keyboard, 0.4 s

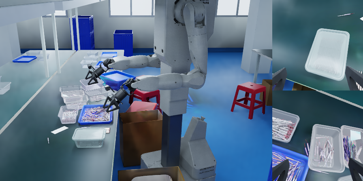R -378 643 1984, -78 61 -18, -35 -18 92, 89. L -177 643 1445, -72 61 -34, -30 17 94, 89. Base. Camera 872, 0 34 94, 100 0 0

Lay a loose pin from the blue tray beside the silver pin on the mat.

L> a6 f8 w29 i1 e5 l2 x14
